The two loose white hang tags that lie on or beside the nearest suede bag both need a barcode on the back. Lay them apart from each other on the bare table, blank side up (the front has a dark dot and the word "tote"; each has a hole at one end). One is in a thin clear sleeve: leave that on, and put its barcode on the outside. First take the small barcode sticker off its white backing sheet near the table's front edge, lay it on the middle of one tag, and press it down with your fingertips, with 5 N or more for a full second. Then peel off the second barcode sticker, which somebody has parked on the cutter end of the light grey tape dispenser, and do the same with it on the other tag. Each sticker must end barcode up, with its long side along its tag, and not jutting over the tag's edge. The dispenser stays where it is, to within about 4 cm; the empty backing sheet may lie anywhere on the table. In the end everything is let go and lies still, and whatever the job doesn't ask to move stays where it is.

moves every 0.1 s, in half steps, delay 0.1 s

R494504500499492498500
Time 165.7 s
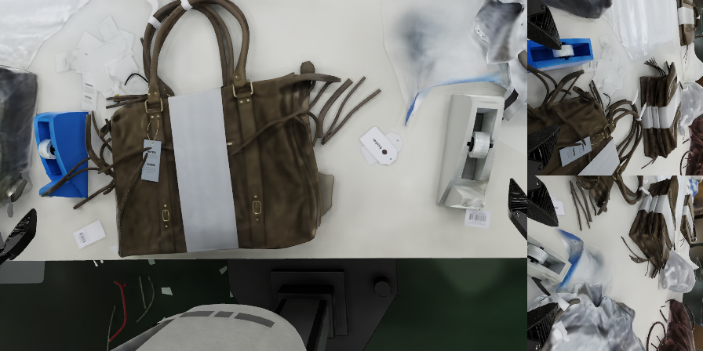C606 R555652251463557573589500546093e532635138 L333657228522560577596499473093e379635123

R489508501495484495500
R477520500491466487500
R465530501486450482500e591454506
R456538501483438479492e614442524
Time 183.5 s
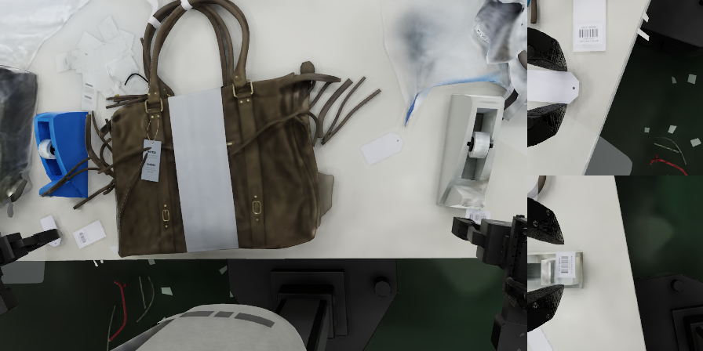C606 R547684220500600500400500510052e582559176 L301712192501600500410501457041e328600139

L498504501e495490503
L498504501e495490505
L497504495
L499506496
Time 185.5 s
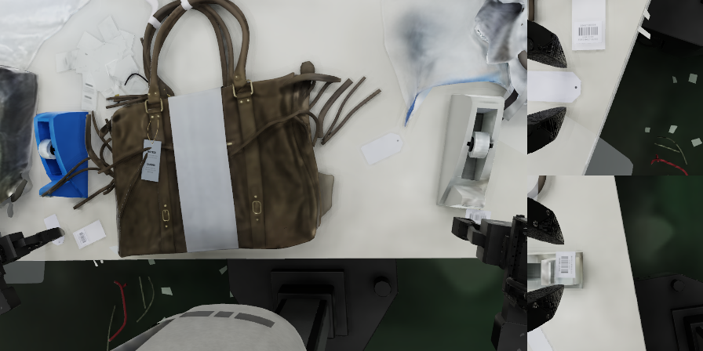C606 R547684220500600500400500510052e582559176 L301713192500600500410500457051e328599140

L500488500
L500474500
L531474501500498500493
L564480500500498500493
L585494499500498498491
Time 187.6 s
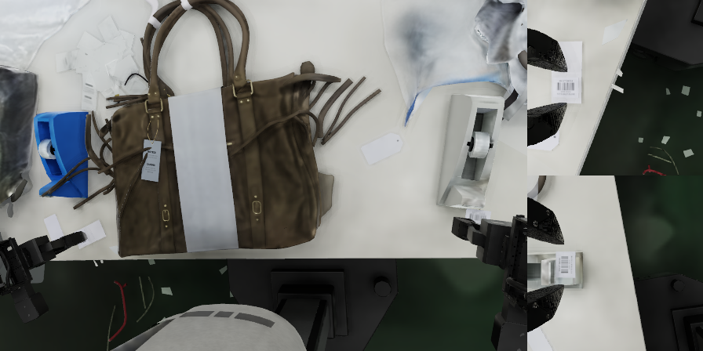C606 R547684220500600500400500510052e582559176 L322710192500600500410500456040e333602131

L500508500
L500506502
L500506502
L498506501
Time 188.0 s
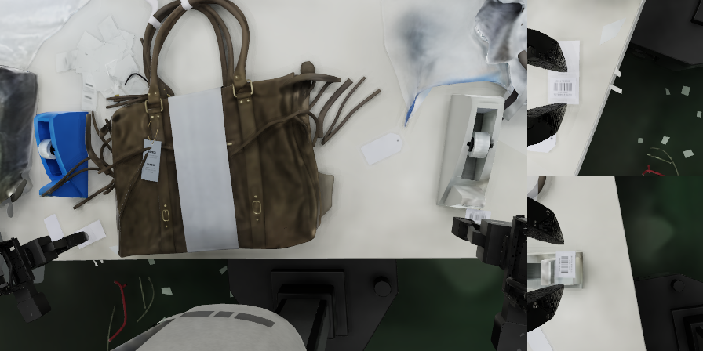C606 R547684220500600500400500510052e582559176 L322711192500600500410500456040e333602131

L498504501
L497504503
L497504503
L498504501
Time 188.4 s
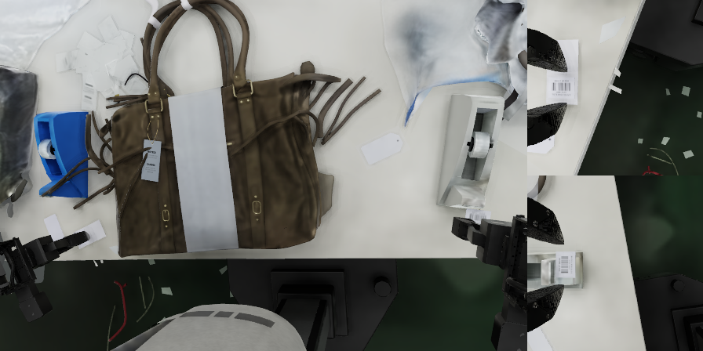C606 R547684220500600500400500510052e582559176 L322713191500600500410500456040e333603131

L497502503
L499504504
L499504504
L500500500
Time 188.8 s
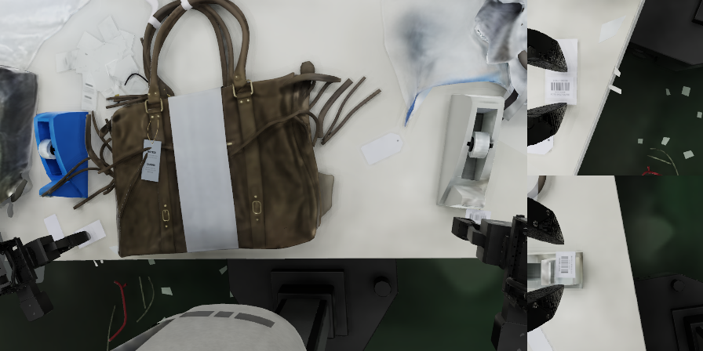C606 R547684220500600500400500510052e582559176 L322713192500600500410500456040e333603131

hold
L498498500
hold
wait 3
L500500502500500500483
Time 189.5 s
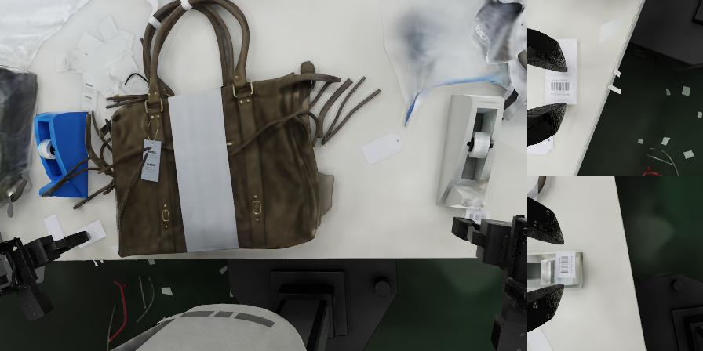C606 R547684220500600500400500510052e582559176 L322713191500600500410500456040e333603131

L500500502500500500483
L500500500500500500487
L500502498500500500494
L500502500500500500495
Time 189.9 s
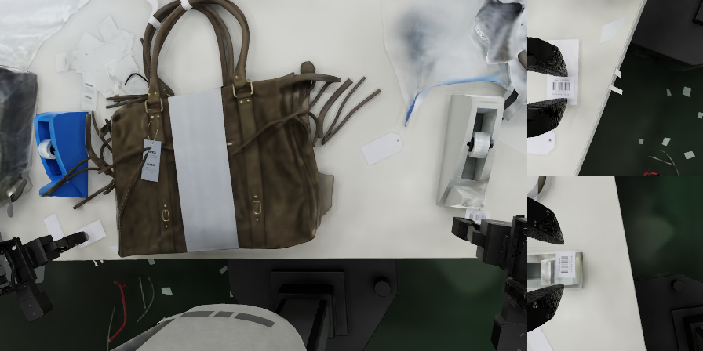C606 R547684220500600500400500510052e582559176 L322713192500600500410500456028e333603131

L498502500500500500495
L498486500500500500495
L499470498498502500505
L466470506
L429478511500504500500
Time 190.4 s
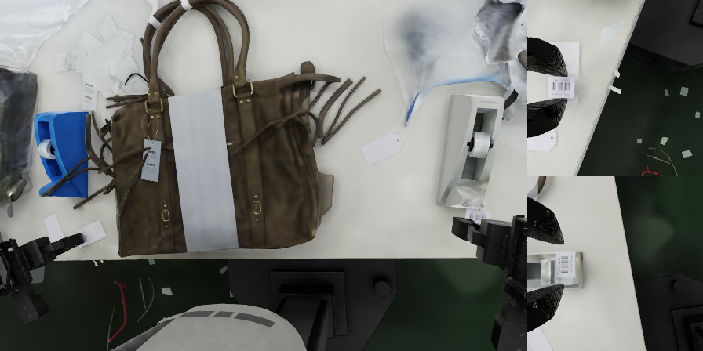C606 R547684220500600500400500510052e582559176 L322710191501600500410501456028e332601131

L406490514
L404498513500502502500
L427500513
L450500510e480476532
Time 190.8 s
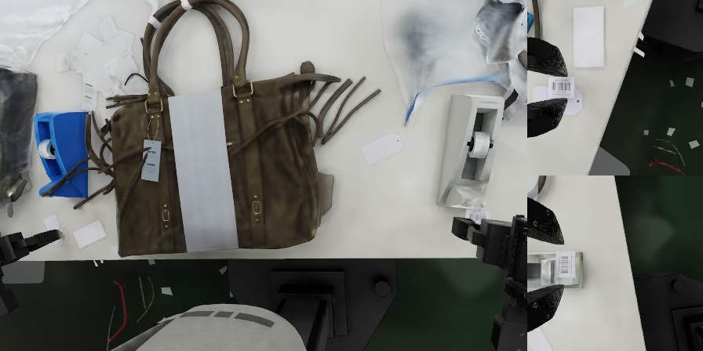C606 R547684220500600500400500510052e582559176 L305708193501600500409501458028e327597138

L476500504e487482517
L490500498
hold
hold
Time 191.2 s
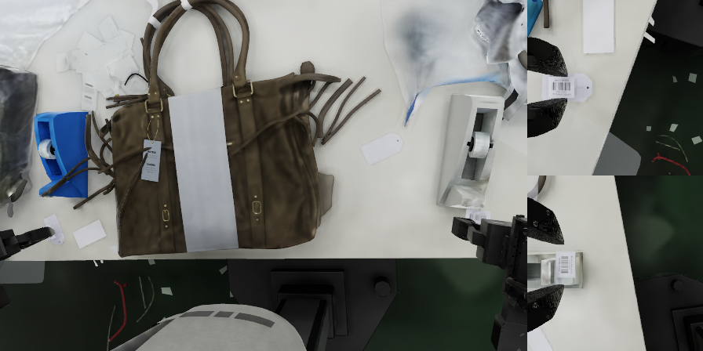C606 R547684220500600500400500510052e582559176 L300708194500600500409500458028e325594142

hold
L500508502
L500516500
L502516499
L500512500
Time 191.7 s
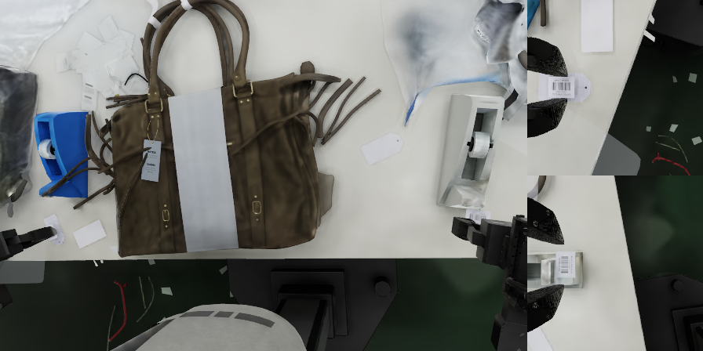C606 R547684220500600500400500510052e582559176 L300710194500600500409500458028e325594143

L500510502
L499506504
L499504504500502500514
L499502504502502500510
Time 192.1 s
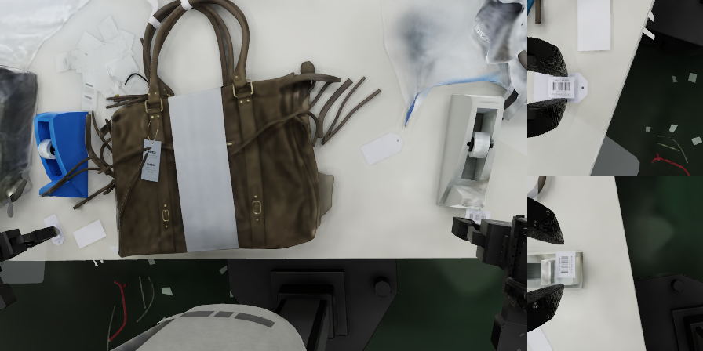C606 R547684220500600500400500510052e582559176 L301712194500600499409500458029e325595143

L498500501502500500507
hold
hold
hold
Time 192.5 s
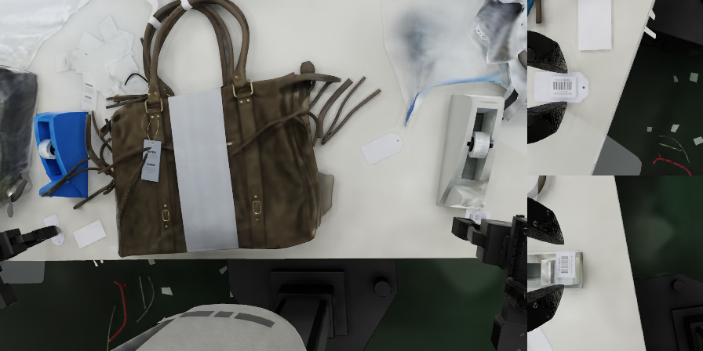C606 R547684220500600500400500510052e582559176 L300712194500600500409500458037e325595143

L500494502
L500488500
L502490500500500500485
L501496502498500500485
L501502502498500500481
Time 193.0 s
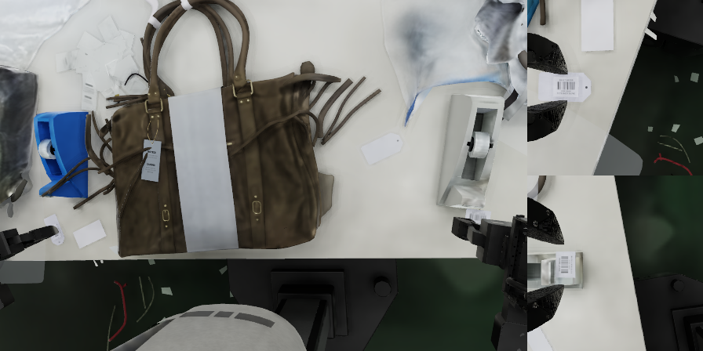C606 R547684220500600500400500510052e582559176 L300711195500600500409500458034e325594143

L500504502500500502488
L500504500500500500493
L502504500
L500504500
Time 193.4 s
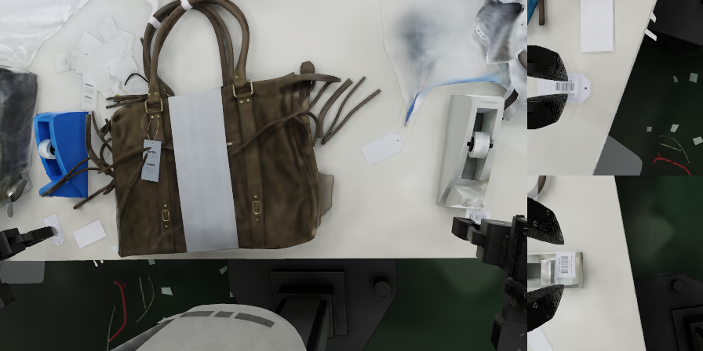C606 R547684220500600500400500510052e582559176 L300711195500600500409500458015e325595143

L500504502
L499504504
L500504502
L500504502
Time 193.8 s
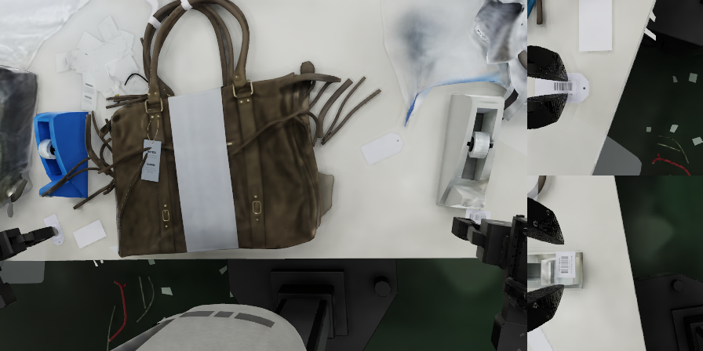C606 R547684220500600500400500510052e582559176 L301712194501600499409500458015e325595144

L500504502
L500504502
L499504504
L499504504
L499504504
L499504504
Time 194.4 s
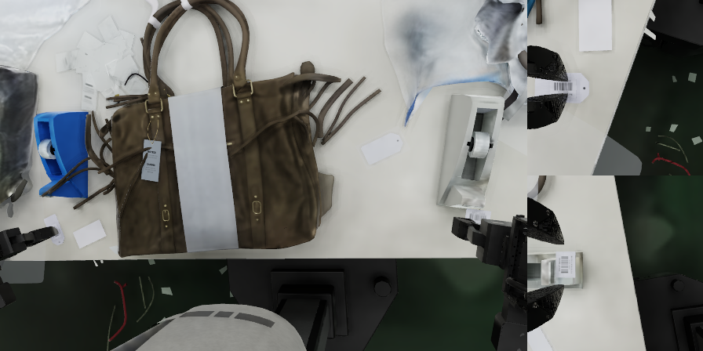C606 R547684220500600500400500510052e582559176 L301712194501600499409500459015e325595144

L499504504
L499504504
L499504504
L499504504
L499504504
L499504504
L499504504
L499504504
L500504502
L499504504
L499504504
L500504502
L499504504
R498510500 L499490504
R499520498 L499476504
R501528496 L500456502502500500515
R503528497500502500500 L500444500500500500515
R502524499 L500440502500500500527
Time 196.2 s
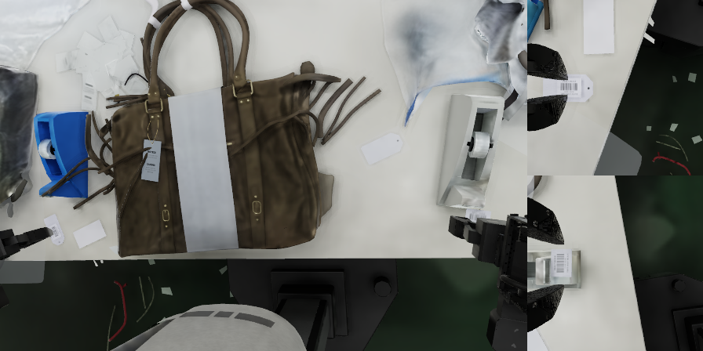C606 R546687220500600500400500509052e583561177 L300708195500600500409500459018e325594142

R502518499 L497440505502500500520
R502510499 L497440503502500500528
R502504499 L498440501501500502520e497466489
L499452504501500502522e494460492
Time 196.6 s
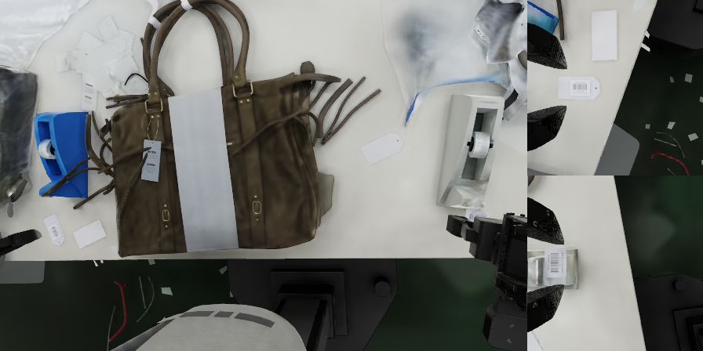C606 R546691219499600500400499510052e583563179 L301694195501600500409501458052e326591138

L494462499500500502514
L496478499500500500508
L500492502
hold
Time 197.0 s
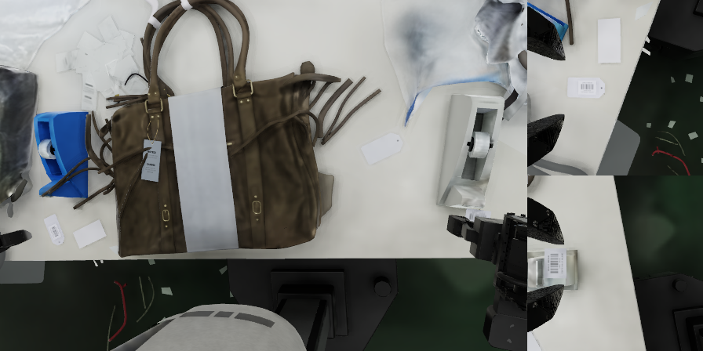C606 R547691219500600500400500510052e583563179 L300688195500600500409500458070e325587137

hold
hold
R500500500500500500481
R502500500500500500481
R501498496500500500486
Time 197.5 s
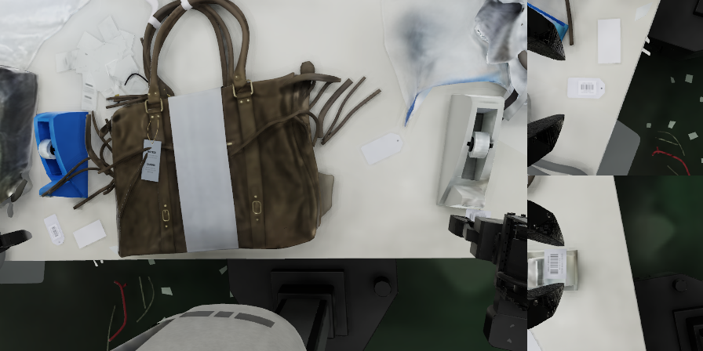C606 R547691219500600500400500510043e583563178 L300688195500600500409500458070e325587137

R499496489500498500495
R496496476498494500495
R495496464498494501495
R465498458498486501505
